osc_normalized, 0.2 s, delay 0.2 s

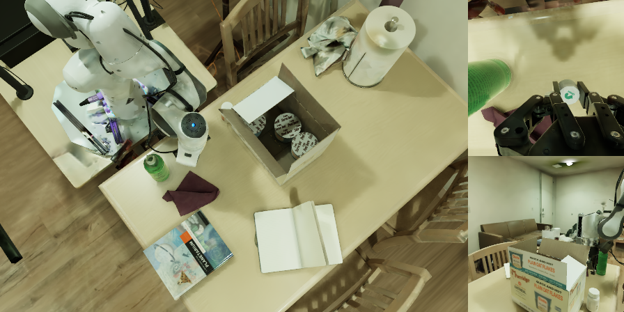R 324 60 76, -16 -3 -99, 12 99 -5, 31. Camera 737 -87 1401, -22 18 -96, 64 77 0

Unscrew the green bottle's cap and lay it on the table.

[0.001, 0.001, -0.065, -0.003, 0.003, -0.006, 1.00]
